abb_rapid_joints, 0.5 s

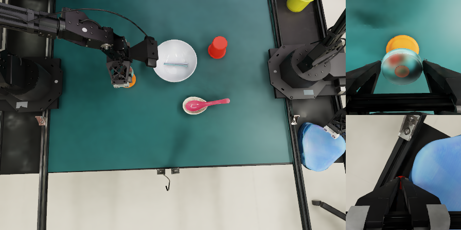R joints 117 -15 71 -1 3 1, -222 -580 30, -44 -22 -87, -45 89 0, 0. L joints 3 4 29 -1 54 1, 9 133 69, -1 -2 -100, -100 -4 2, 59. Camera -276 -12 764, 19 -1 -98, -5 -100 0
T_ROB_R: MoveAbsJ [116.9,-14.6,70.9,-1.4,2.7,0.7], vmax, fine, tool0;
T_ROB_R: g_MoveTo 0.0;
T_ROB_L: MoveAbsJ [2.5,3.7,29.4,-1.3,54.4,0.5], vmax, fine, tool0;
T_ROB_L: g_MoveTo 59.4;

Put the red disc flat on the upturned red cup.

T_ROB_R: MoveAbsJ [117.1,-15.1,70.7,-2.0,2.4,1.3], vmax, fine, tool0;
T_ROB_L: MoveAbsJ [2.5,3.8,29.6,-1.3,54.4,0.5], vmax, fine, tool0;
T_ROB_L: g_MoveTo 43.8;
